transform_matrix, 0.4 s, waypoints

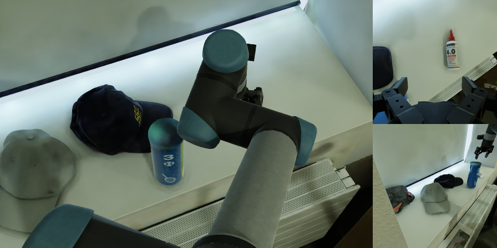R 539 -326 216, 21 -19 -96, -55 -83 5, 85. Camera 20 -19 1107, 48 -19 -85, -37 -93 0
matrix: 0.808 -0.550 0.213 0.539 -0.517 -0.834 -0.194 -0.326 0.285 0.047 -0.957 0.216; gripper: 0.085

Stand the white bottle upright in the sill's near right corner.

matrix: 0.824 -0.524 -0.214 0.562 -0.510 -0.852 0.120 -0.424 -0.245 0.010 -0.969 0.122
